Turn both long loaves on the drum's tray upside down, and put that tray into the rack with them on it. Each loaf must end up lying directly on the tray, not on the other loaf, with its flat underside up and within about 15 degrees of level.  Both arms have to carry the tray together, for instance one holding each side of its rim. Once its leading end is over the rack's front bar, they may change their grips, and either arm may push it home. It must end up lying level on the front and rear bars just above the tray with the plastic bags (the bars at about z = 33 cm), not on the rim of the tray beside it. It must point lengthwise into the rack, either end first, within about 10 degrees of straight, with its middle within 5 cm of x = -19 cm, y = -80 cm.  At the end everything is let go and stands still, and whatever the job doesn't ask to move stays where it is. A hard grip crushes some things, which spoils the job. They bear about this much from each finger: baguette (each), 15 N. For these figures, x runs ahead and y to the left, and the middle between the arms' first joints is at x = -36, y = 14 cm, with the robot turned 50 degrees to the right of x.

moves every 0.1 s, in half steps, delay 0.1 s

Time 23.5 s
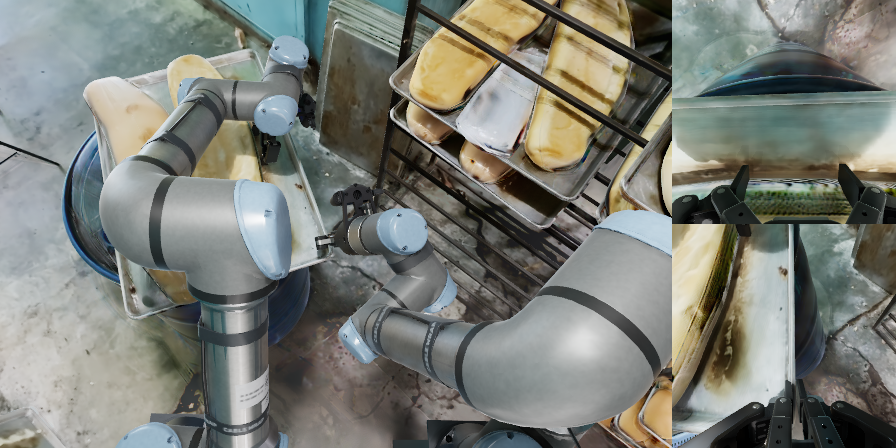C566 R497748351459586531590531532008 L453753411467594490530500405088

R502504497 L493498500
R502504497 L493498500
R502504497 L499496502499496504500
R502504497 L503496502497494508500
R502504497 L502490501496494514500
R501504498 L500486500493496517500
R501504498 L497476498493498517500
R501504498 L491468496495500516500
R501504498 L488456497495500516500
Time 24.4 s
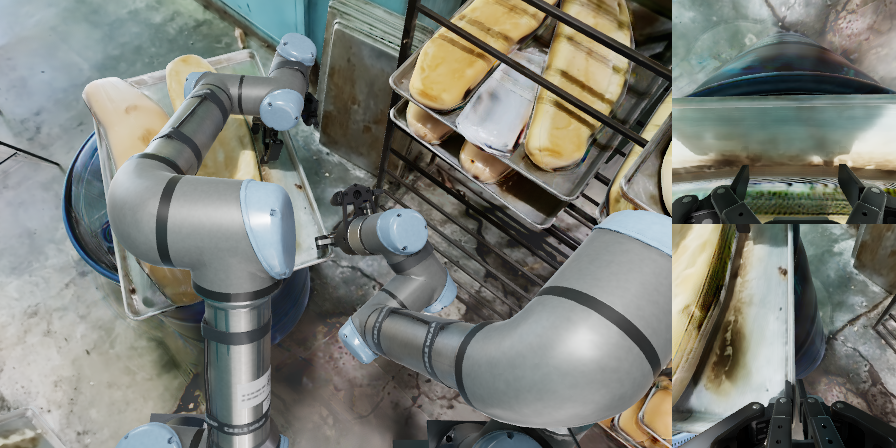C566 R497748351459586531590531532008 L453751411461591486532500405088

R501504498 L484446495495500516500
R502504497 L482436495496500517500
R502504497 L479430496498498518500
R502504497 L479430498512494518500
R502504497 L480436501527490518500
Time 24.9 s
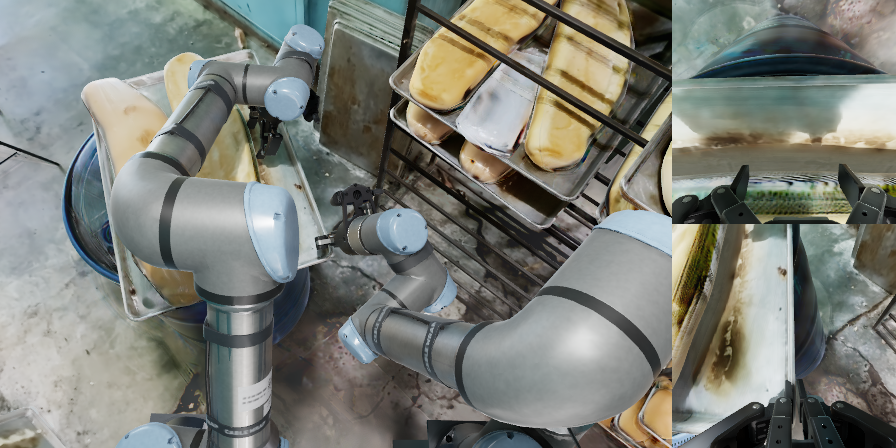C566 R496748351459586531590531532008 L451743410454587484532500405088

R504504498 L478446505546488521500
R504504498 L474458507560488525500
R504504498 L470464506568498524500
R502504497 L465468506569510522500
R502504497 L466468501560518525500
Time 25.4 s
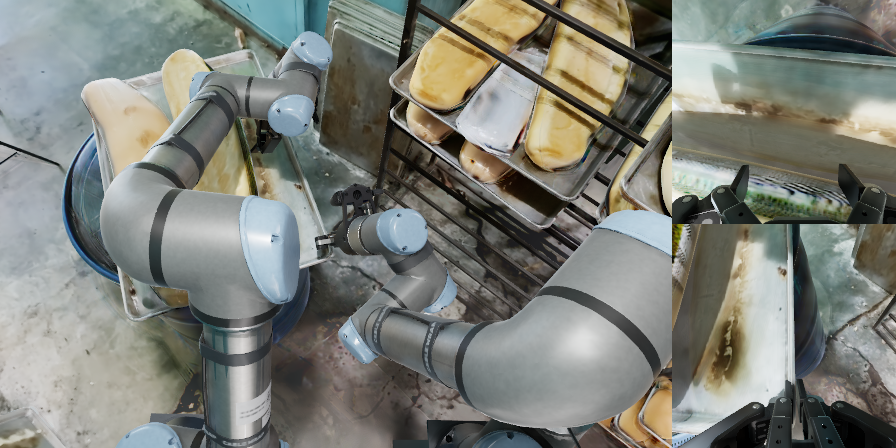C566 R496748351459586531590531532008 L448736411445584502535525410088

R502504497 L465466499550524530500
R502504497 L467462492539520535500
R504504498 L468456491533514536500
R503504499 L466446490535504528500
R503504499 L464438489540496519500
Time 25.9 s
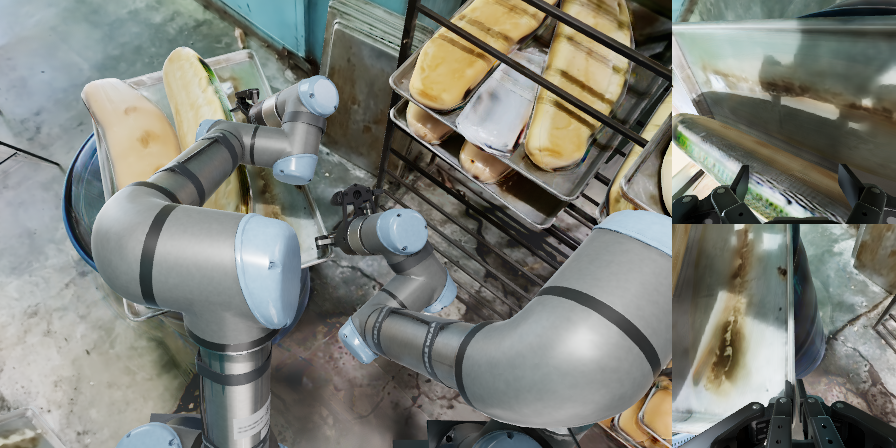C566 R496748351459586531590531532008 L443731412435570528520552417088

R501504498 L462434489544490505500
R501504498 L459432490549488494500
R501504498 L454434489547482488500
R501504498 L449438490541476481500
R501504498 L446446488536466478500
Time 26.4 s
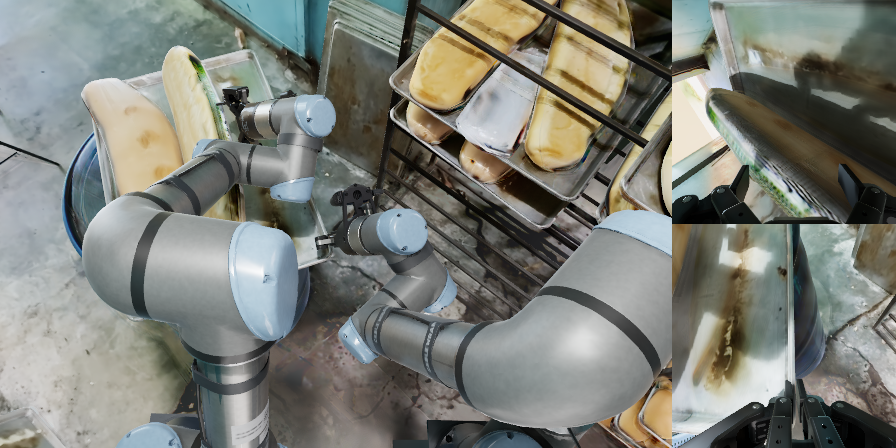C566 R497748351459586531590531532008 L437722410431561540522570432088

R503504499 L446454488530458477500
R503504499 L444462487525450476500
R502504497 L444470487523444477500
R502504497 L444474490521436475500
R501504498 L446480488519432474500
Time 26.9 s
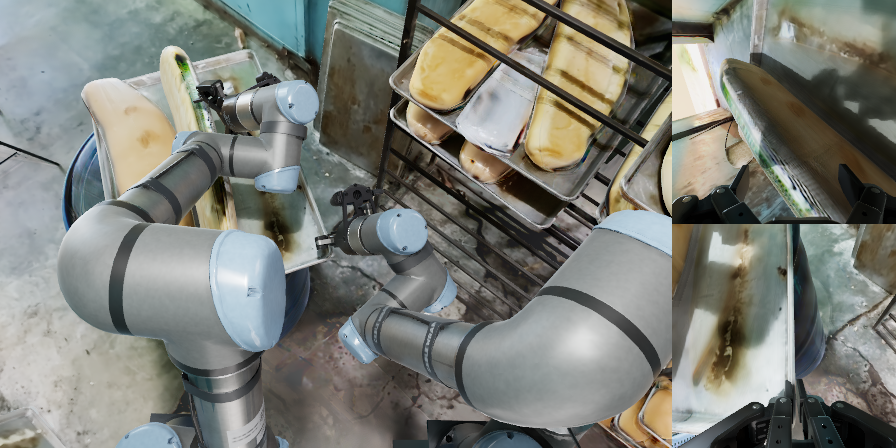C566 R496748351459586531590531532008 L428715409430564533546575452088

R501504498 L446486488516426472500
R503504499 L448490488514424471500
R503504499 L449494486510422466500
R504504498 L452500485509422461500
R502504497 L455508485508424452500
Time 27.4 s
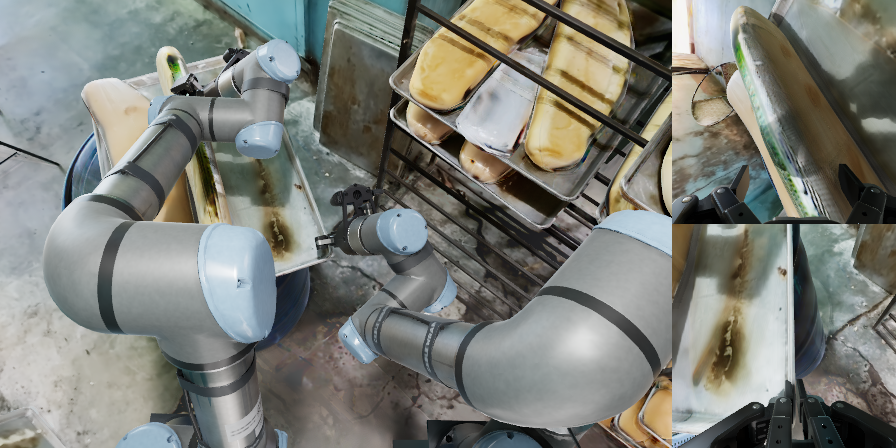C566 R496748351459586531590531532008 L421714407431572513568570477088

R502504497 L458512484509426446500
R501504498 L460516488509434436500
R501504498 L462520492510440427500
R503504499 L464524496512450417500
R503504499 L465524499516456410500
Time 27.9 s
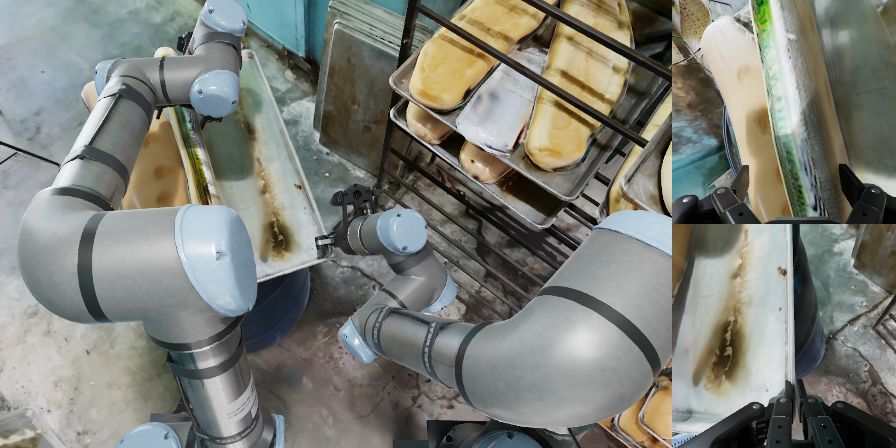C566 R496748351459586531590531532008 L414717405458591494590542511088

R501504498 L464524496520464412500
R501504498 L461522494521470413500
R502504497 L457520486522476423500
R502504497 L452516482522482431500
R504504498 L449512479520488441500
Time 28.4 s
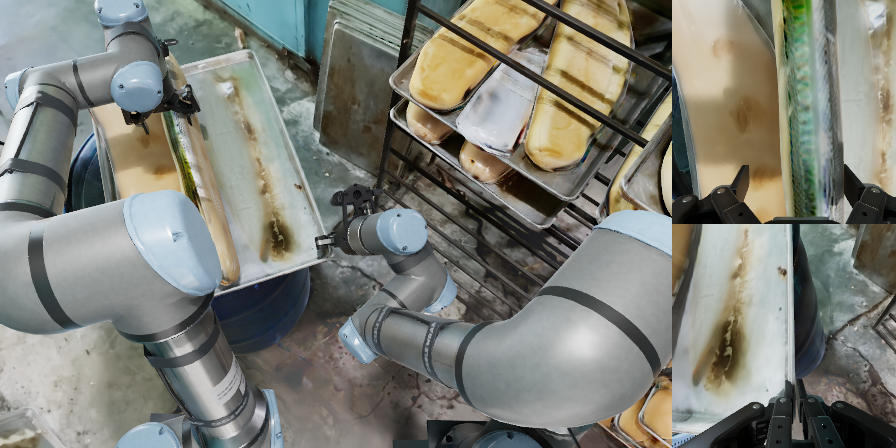C566 R496748351459586531590531532008 L409721404498600499596502528088

R503504499 L446510476516492451500
R503504499 L446510476515496459500
R501504498 L446510474513498466500
R501504498 L451514477510500471500
R501504498 L457518479509500475500
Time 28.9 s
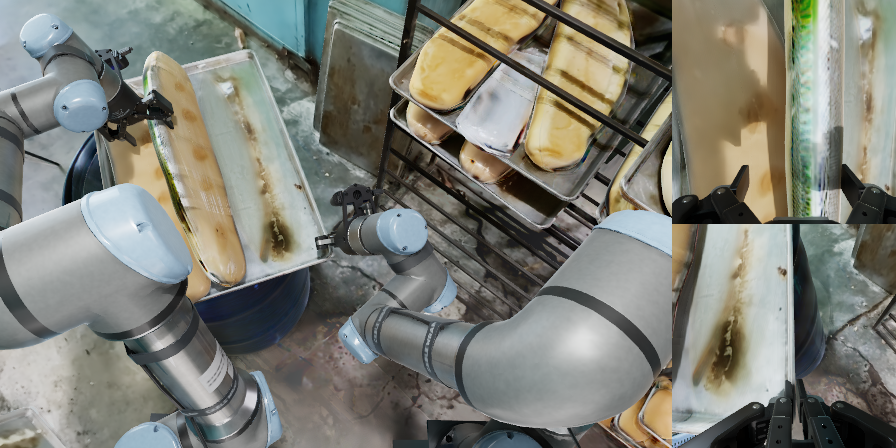C566 R497748351459586531590531532008 L401723401525597508591474531088

R501504498 L465522484507500483500
R501504498 L473528487503500488500
R501504498 L484530492503500492500
R501504498 L491532496
R501504498 L498530499
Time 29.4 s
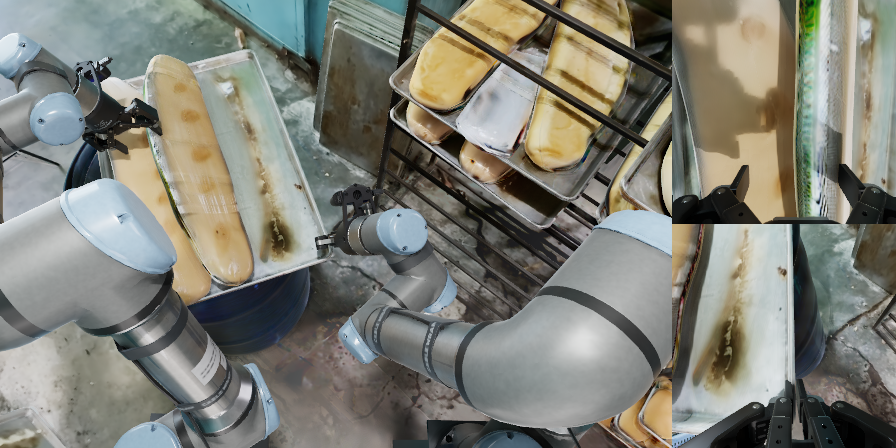C566 R497748351459586531590531532008 L397725399532594511589467530088

R501504498 L504528501
R501504498 L506522502
R502504497 L506516499
R501504498 L506512499
R501504498 L506508499
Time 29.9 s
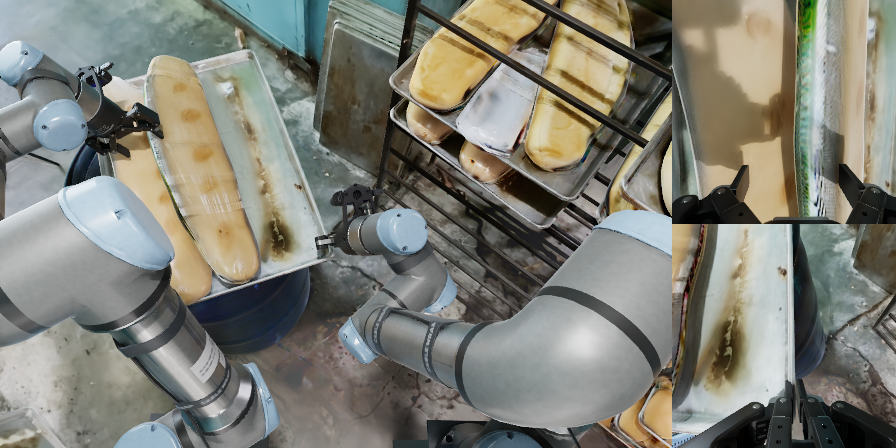C566 R497748351459586531590531532008 L397728399532594511589466530088

R501504498 L504508498
R501504498 L504506498
R501504498 L503506499
R501504498 L501506498
R501504498 L490484508499494502500
R501504498 L476462518498488503500
R502504497 L468452520497478505500
R502504497 L463446519496470507500
R501504498 L462456504494452508500
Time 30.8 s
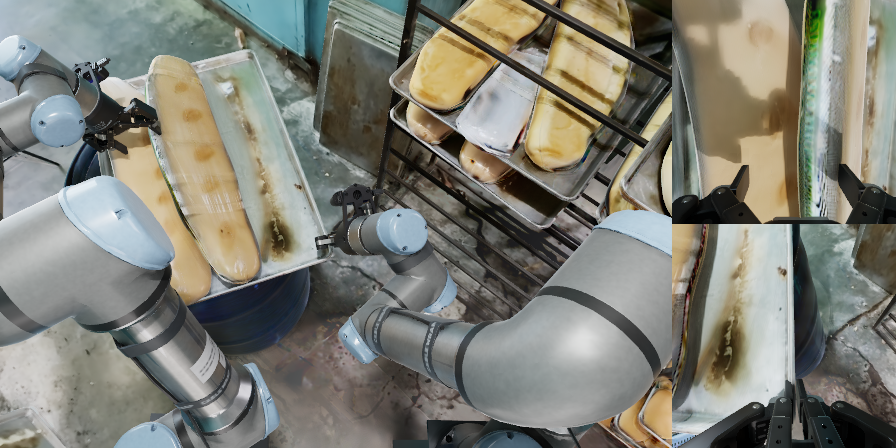C566 R497748351459586531590531532008 L395726400531594512588467534088

R501504498 L462464489495438511500
R501504498 L457474471494414513500
R501504498 L452484456491396513500
R501504498 L455492451487386513500
R501504498 L460496452483380511500
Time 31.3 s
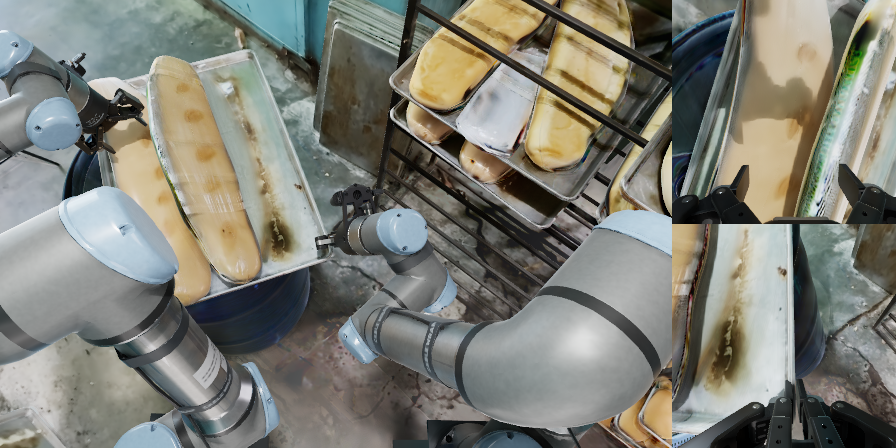C566 R497748351459586531590531532008 L388721398518597518568475568088

R501504498 L469508456480378508500
R501504498 L481520459478376505500
R501504498 L495536463476378503500
R501504498 L503546466477380502500
R501504498 L512554472477394502500
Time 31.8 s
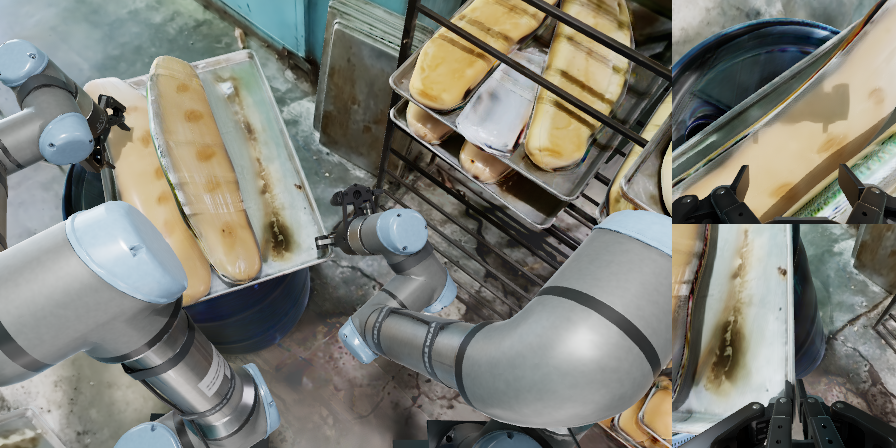C566 R497748351459586531590531532008 L385723392505599514520485597088

R501504498 L517560475477406502500
R501504498 L526562486478424500500
R501504498 L535562494478436500500
R501504498 L546552504484456499500
R501504498 L554540512488470500500
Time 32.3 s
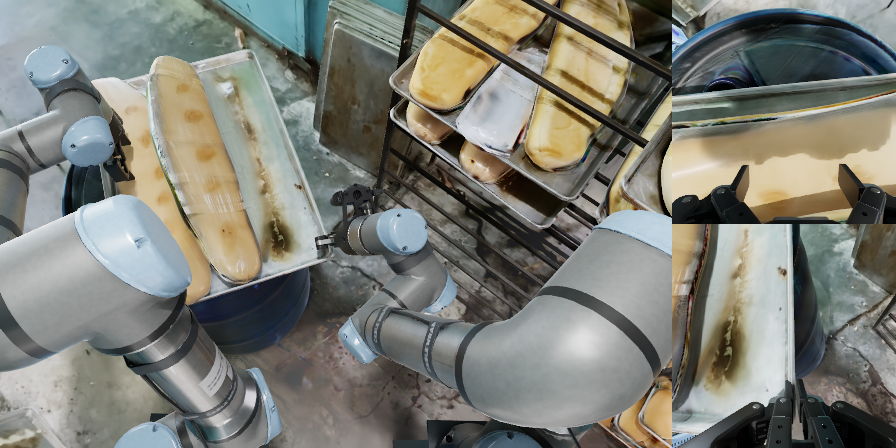C566 R497748351459586531590531532008 L388731389500600504474496596088

R501504498 L566528520493484500500
R501504498 L577520525496492499500
R501504498 L582516528
R501504498 L587514528
R502504497 L584518529
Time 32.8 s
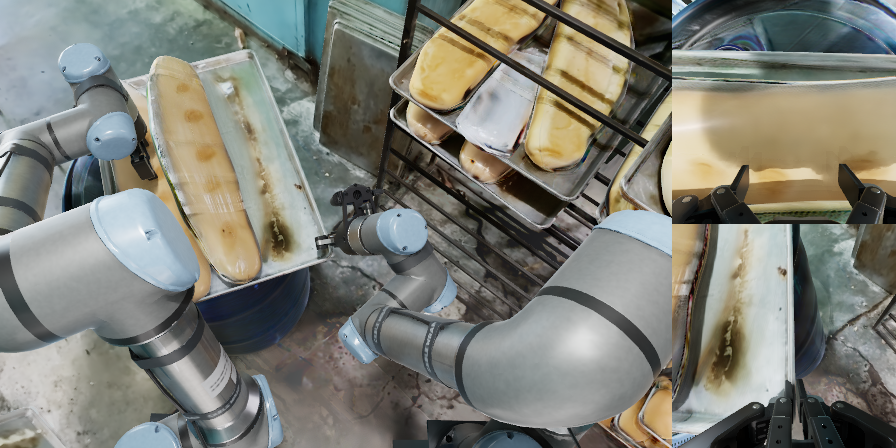C566 R497748351459586531590531532008 L399736392500600500465500594088

R501504498 L582520528
R501504498 L582524528502500497500
R503504499 L579524528
R503504499 L581528527
R503504499 L581528527503500495500
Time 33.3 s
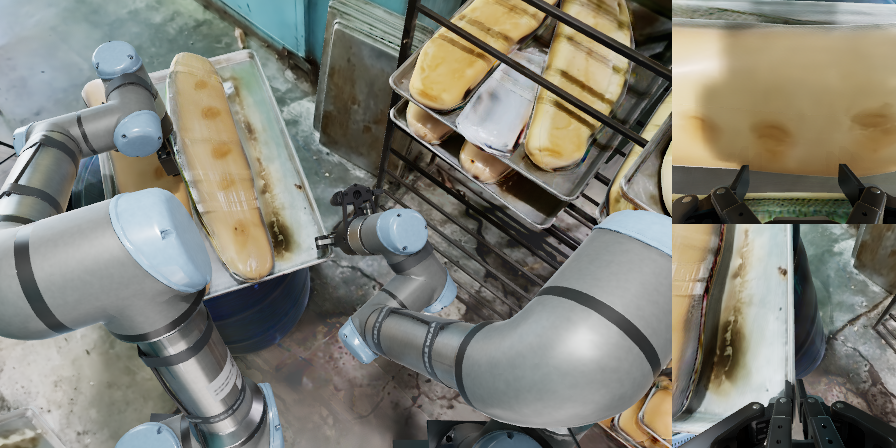C566 R496748351459586531590531532008 L409738396501600500465500593088

R501504498 L581530527502500494500
R501504498 L581532527503500492500
R501504498 L570532525502500494500
R503504499 L561532521502500494500
R503504499 L533530512
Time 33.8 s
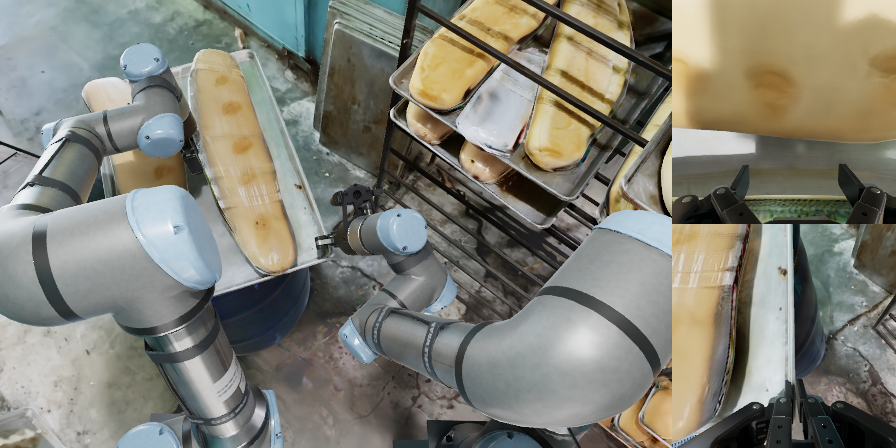C566 R496748351459586531590531532008 L421743400504600501464500593088

R503504499 L509526504
R501504498 L489522498
R501504498 L477520492
R501504498 L475506491
R501504498 L479492491
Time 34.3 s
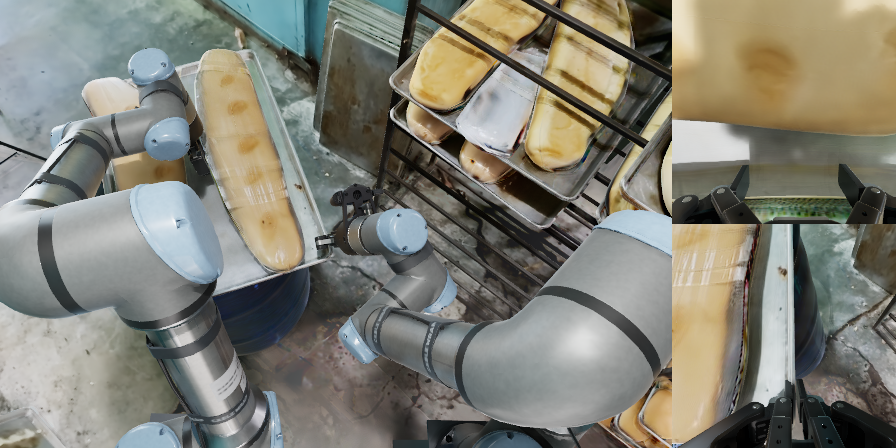C566 R496748351459586531590531532008 L422746400505600502465500594088

R503504499 L486466493
R503504499 L489440495
R503504499 L492410497
R501504498 L494386498
R501504498 L496404499
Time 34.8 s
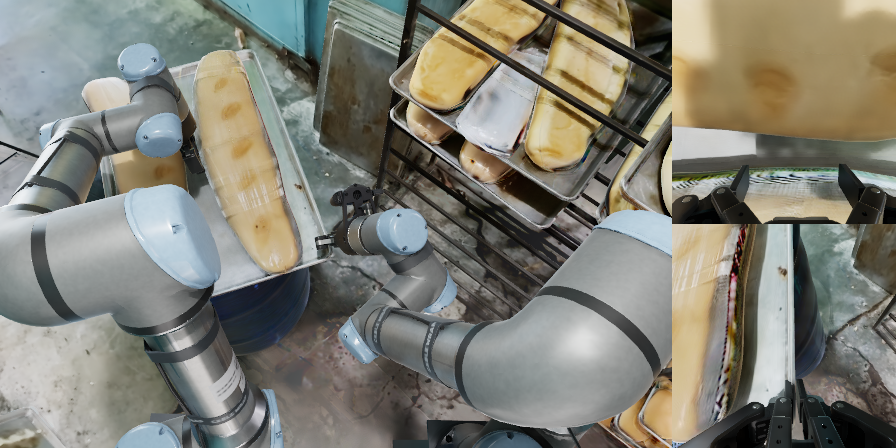C566 R496748351459586531590531532008 L420741399505600501465501594088

R501504498 L498430499
R501504498 L498458499
R503504499 L500478500
R503504499 L499488502
R503504499 L499492502
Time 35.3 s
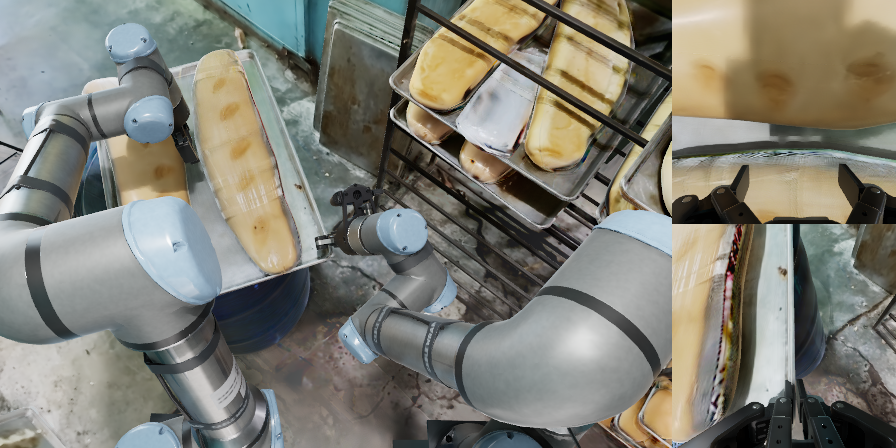C566 R496748351459586531590531532008 L420731399505600501465501594088

R501504498 L499496502
R501504498
R501504498
R503504499
R503504499
R503504499498500499528 L453494488510522507500
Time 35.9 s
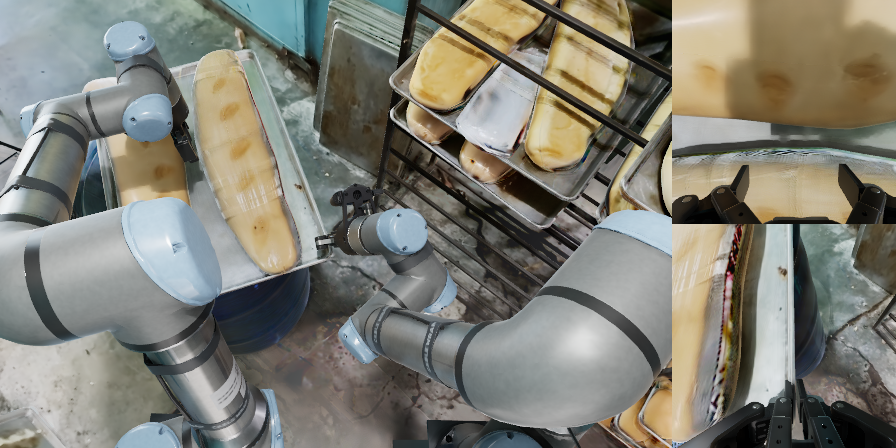C566 R496748351459586531590531532008 L419730399505600501464500593088

R501504498498500499528 L406484476518546512500
R510488492496506499528 L364480466524566518500
R516470487492510502528 L337478460529578521500
R522446481486522507519 L329478457531584523500
R528430480479530510500 L329480457532584524500
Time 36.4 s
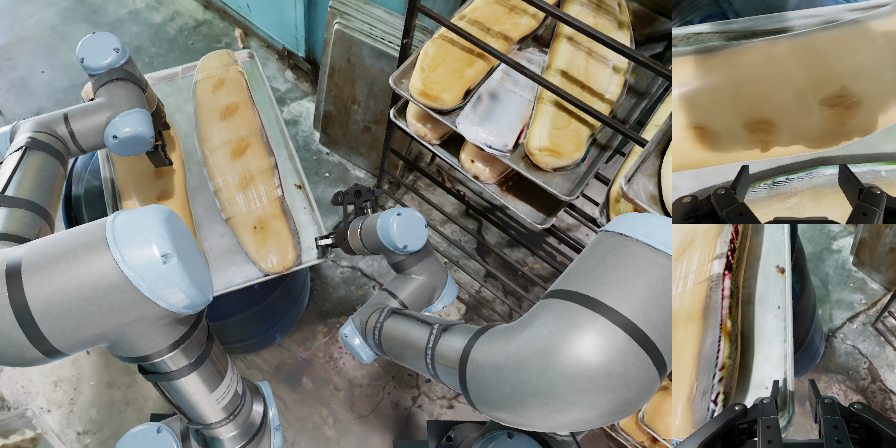C566 R497747350460587530590531530034 L405728396501599510488490599088

R520432494461556515500 L337484460532584524500
R513438513444580520500 L343488461531580523500
R502454537432602520500 L354492466530578524500
R494468553424616517500 L362494469528574523500
R488480569420626509500 L372498473527574520500
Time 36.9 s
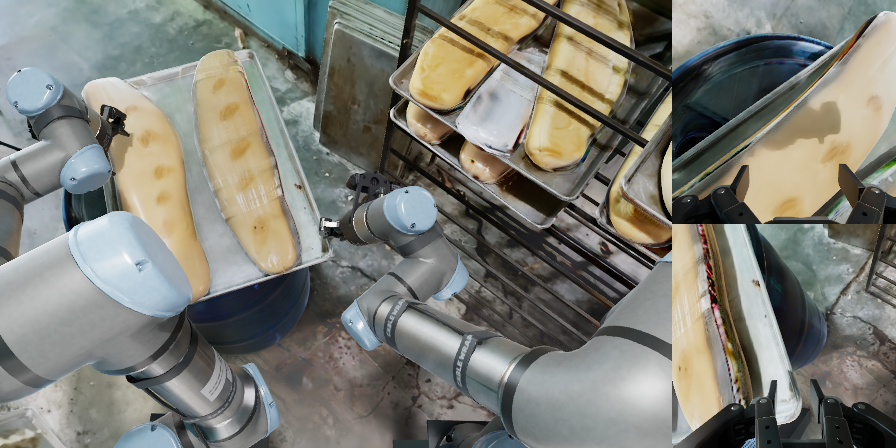C566 R500738350461589523591541493036 L381725391497596527531475592088

R484490576420630502500 L377502476527574520500
R480496585417638495500 L382508480527576520500
R477498590416644490500 L385512482527578520500
R474500593413652486500 L392522482526578519500
R472500597411656482500 L398526483526576519500
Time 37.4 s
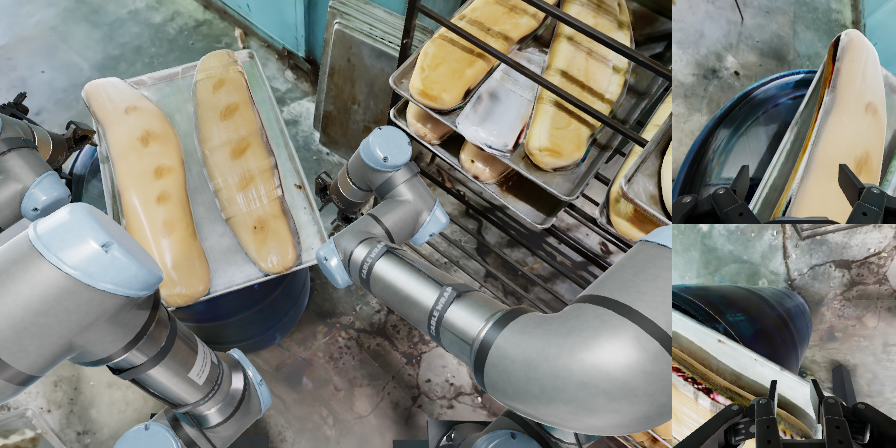C566 R497737362471595506559523423036 L362725388501591542566468568088

R469500597413658479500 L412532485524568518500
R467500598416656475500 L424534488523558515500
R466502595422650473500 L442538493520542513500
R466502592429644470500 L460542495519528510500
R464504587439634469500 L477558499518514509500
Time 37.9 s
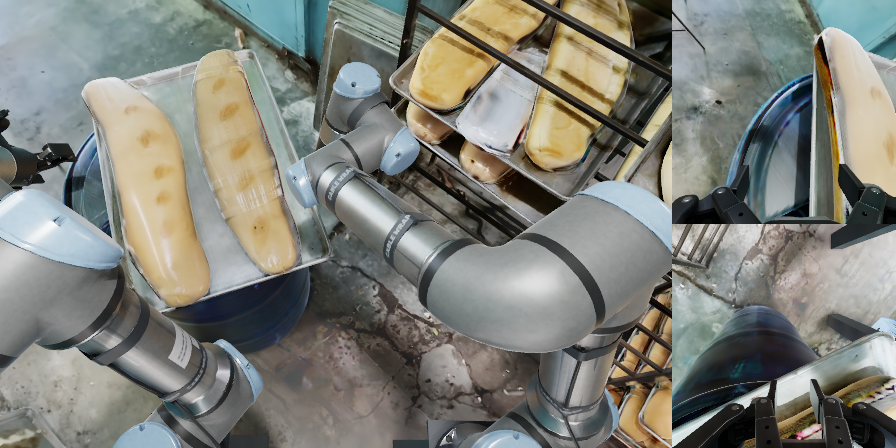C566 R491737378477596481476476406036 L349730386509585552588469536088

R463506581445624466500 L489574498517506507500
R462520576450616463500 L496576499516500505500
R460532572454610460500 L498574499514498504500
R465546556463588466492 L509556501512496503500
R470554542471570471492 L519540503509496504500
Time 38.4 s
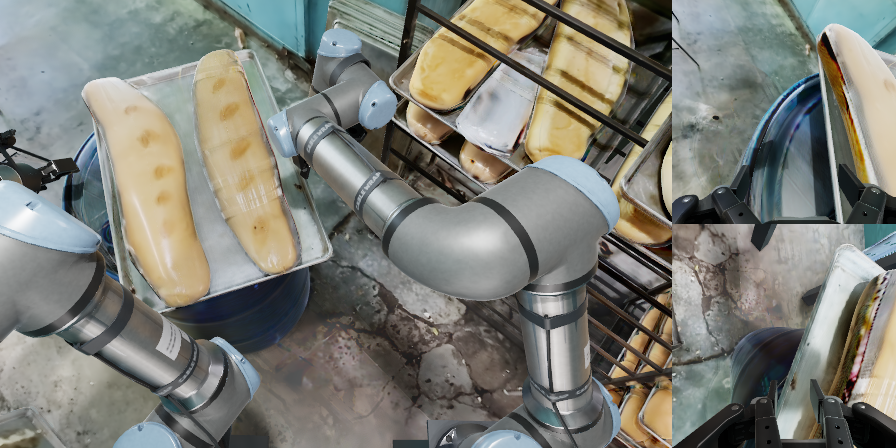C566 R486738388479593470426465442036 L347738386507581558590469531088

R475562524480548480492 L539526509508496503500
R476568508487532487490 L557518516506498502500
R482554502493520493470 L576512523
R487538498498512496472 L586510526504500501500
R491524499498506499472 L589508528
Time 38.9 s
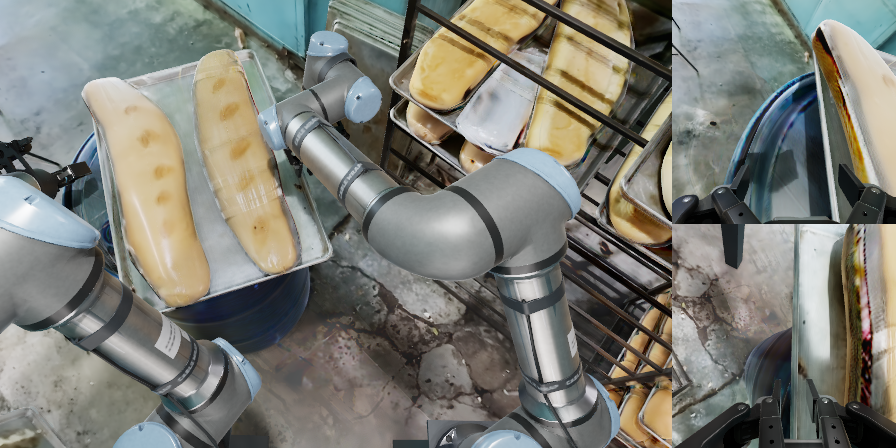C566 R482747392481592466411469467028 L352742388505579562590469532088

R497514498498502499473 L591506526504498501500
R497508498498502499486 L578506523506498502500
R498506499500500500492 L564506519508498503500
R498506499500500500492 L534508513511496505460
R498506499500500500492 L509512508514496504460
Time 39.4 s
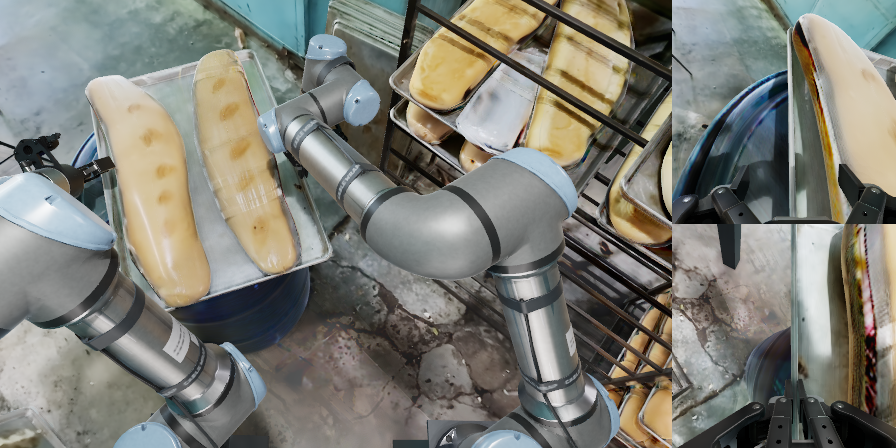C566 R482748392480592466410469468008 L364742392504577564590469531088

R498506499 L492516516517494507460
R498506499 L485518523520492506490
R498506499 L481522533518492505460
R498506499 L484524539518494505474
R499506497 L489528543512496503487
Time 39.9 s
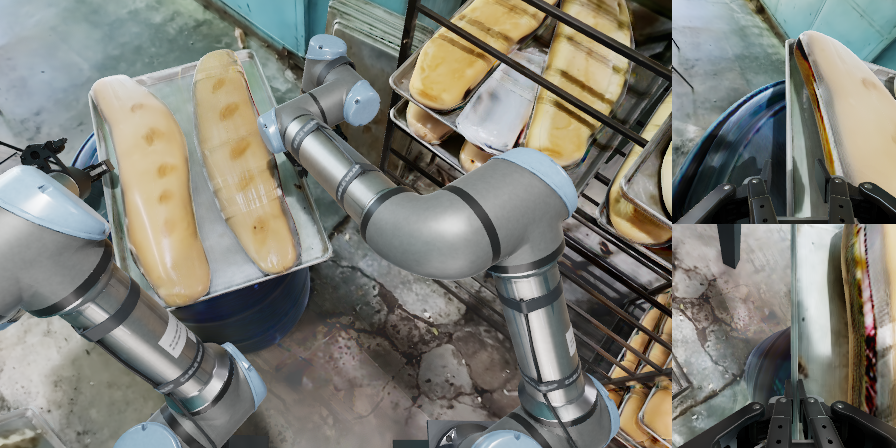C566 R482748392480592466410469468008 L363745395499570571590469532048

R499506497 L495532544508498503487
R499506497 L500526533504498501460
R499506497 L500520522502500501465
R499506497 L501514513500500500466
R499506497 L503508507500500500466
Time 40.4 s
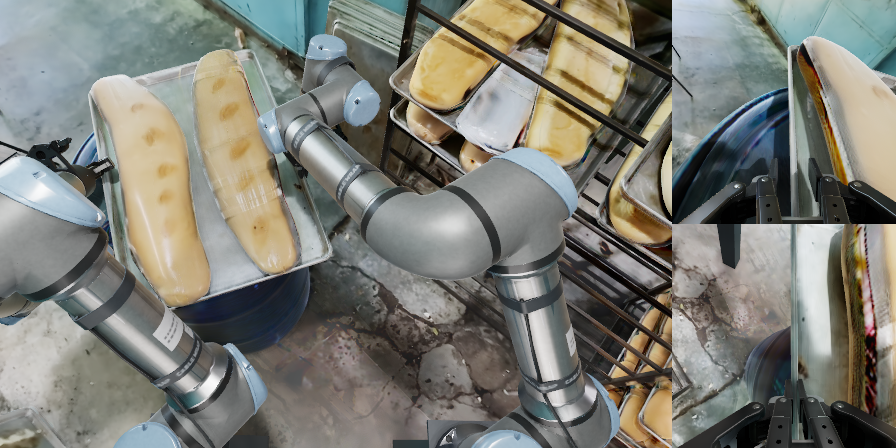C566 R482748392480592466410469468008 L362748400497567574590469532029

R499506497 L502506504500500500477
R497506498 L505504503500500500492
R498506499 L506504502500500500492
R498506499 L504502501500500500492
R498506499 L504502501
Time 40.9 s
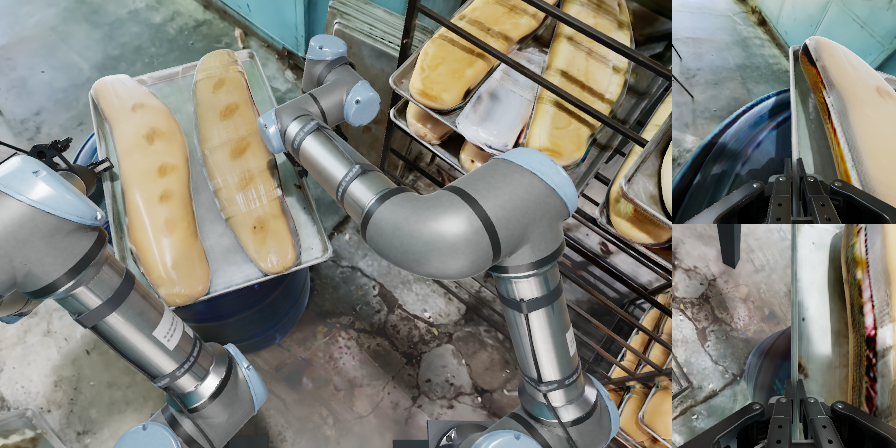C566 R482748392480592466410469468008 L361748401497567574590470532008

R498506499 L504502501
R498506499 L504502501
R498506499 L504502501
R498506499 L504502501
R498506499 L504502501
R498506499 L504502501
R498506499 L504502501
R498506499 L504502501
R498506499 L504502501
R498506499 L504502501
R498506499 L504502501
R498496499 L504492501
R498486499 L504484501
R498460496 L506458502
R499436494 L506432502500502500492
R497404493500502500492 L505402503500504500492
R498378492502504501492 L506382506
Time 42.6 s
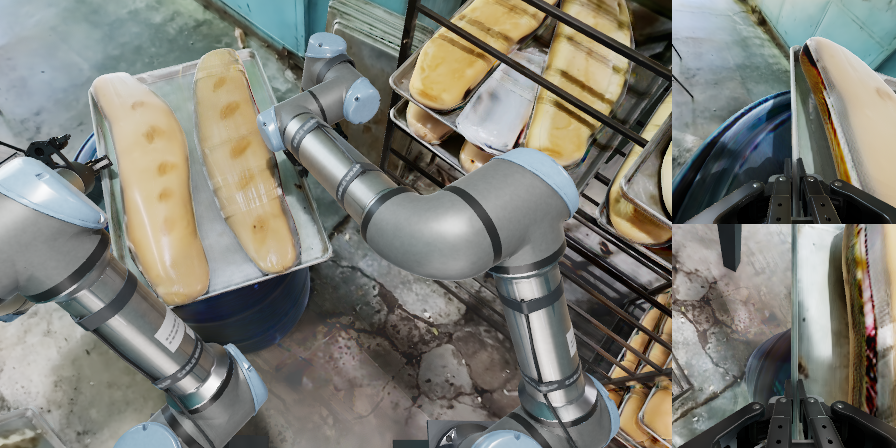C566 R482744391481592465410469469008 L362743401497568574590469532008

R498368484502506501492 L507370507500508500492
R498362477502508501492 L509364508500508500492
R500360464502512501492 L513362509500512500492
R502358453502514501492 L516360508500514500492
R504358440501516503492 L521360509502518501492
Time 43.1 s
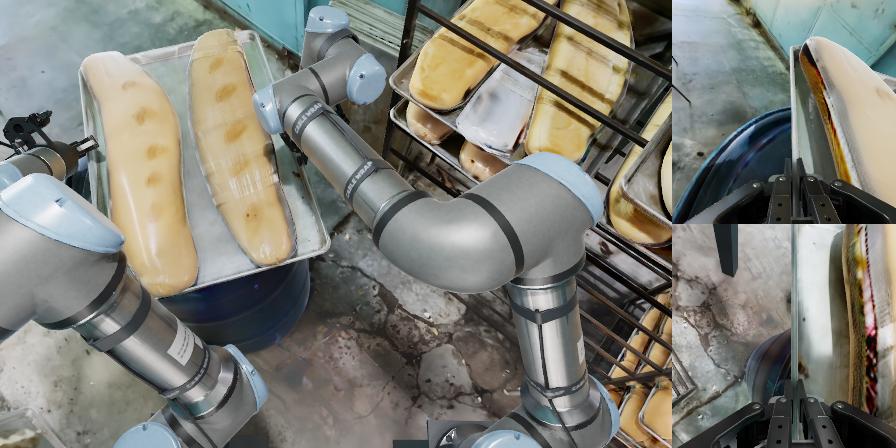C566 R482727389480592466409470472008 L362726402500568573591469529009

R504358428501518503492 L525360509502520501492
R505360420501522503492 L529360510502522501492
R507362413501522503492 L532362509502524501492
R509366410499524502492 L538366511501524498492
R510370408500524500492 L543370511501526498492
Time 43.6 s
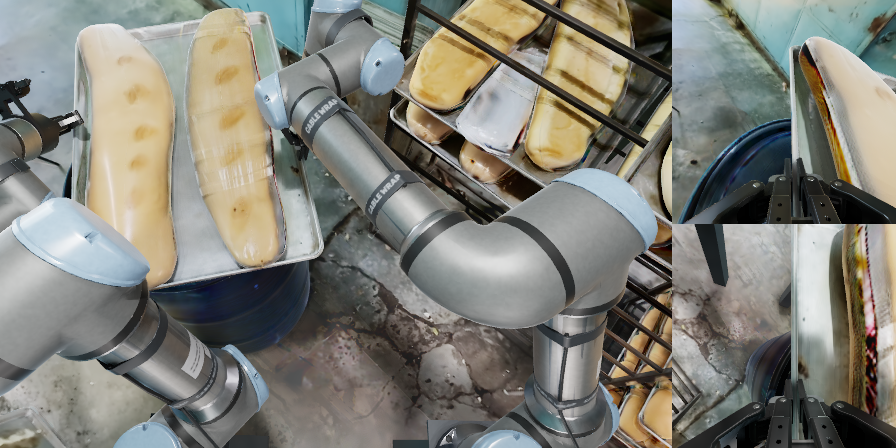C566 R484707378477592468407470481008 L366706403507568573593469520008

R515376409500526500492 L552374515501526498492
R517378408502528501492 L560376518502528501492
R524380406502530501492 L571376520502530501492
R528378403501530503492 L580376524502532501492
R532380401501532503492 L593378526502534501492
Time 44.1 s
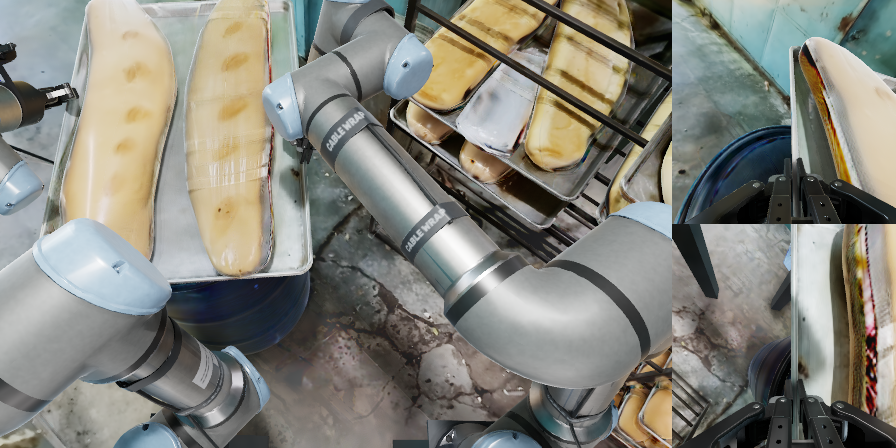C566 R487689365473592472405470494008 L373688405517568572595469507008

R536382399501532503492 L602380527500534500492
R538392398501534503492 L611390528500534500492
R539400397501534503492 L617398527500536500492
R538418398502536501492 L623416524500536500492
R540434399500534500492 L627430522502536501492
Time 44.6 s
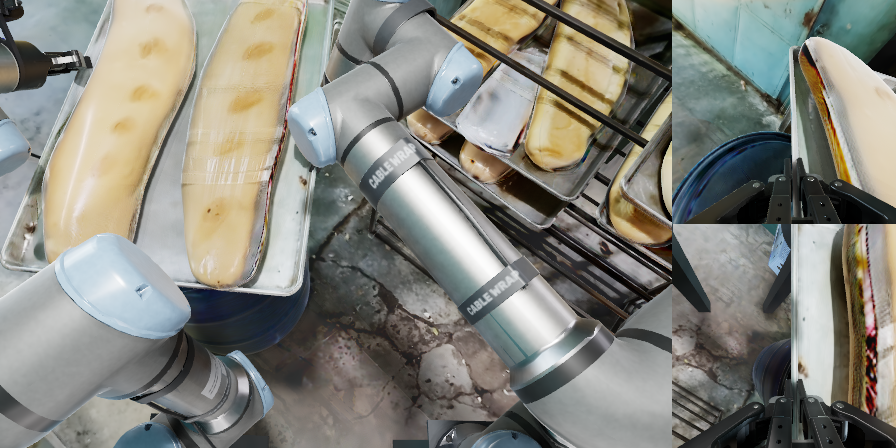C566 R492672350468592477405470510008 L387672410529568567595469490008

R539452404502534501492 L629448518503536499492
R540468407502534501492 L632462518503534499492
R540478407502534501492 L637474514501534498492
R541484409502534501492 L642480514500534500492
R542488410501534503492 L646486510500534500492
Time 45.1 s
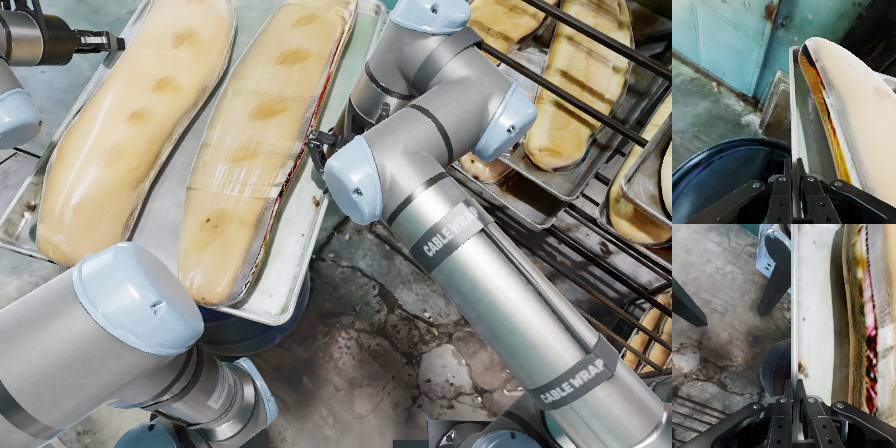C566 R499665335465592483409470527008 L406665412541568562591469474008

R544490412501534503492 L651488511500536500492
R544490414501534503492 L656490507500536500492
R544492414502534501492 L658492504501534498492
R547492418502532501492 L660492500501534498492
R548494419502532501492 L661494496501532498492
